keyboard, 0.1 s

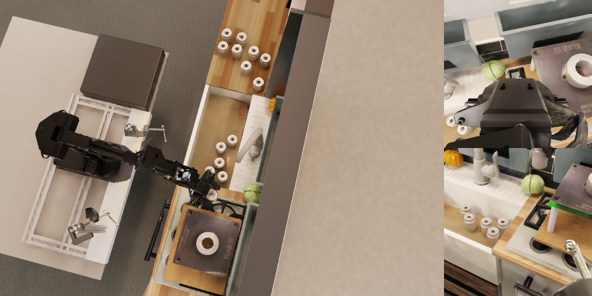R -31 1042 96, 56 78 -28, -46 1 -89, 34. Camera 1241, 0 98 21, 100 0 0

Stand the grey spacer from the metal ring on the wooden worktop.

> d3 f7 w26 q3 x34
